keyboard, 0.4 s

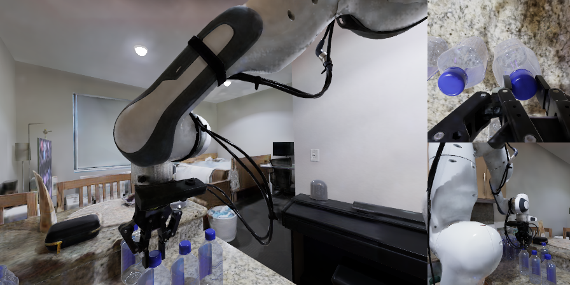R -139 250 362, 0 100 0, -74 0 -67, 32. Camera 435, 0 -1 100, 100 2 0

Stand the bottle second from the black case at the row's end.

> a1 f11 s1 x1
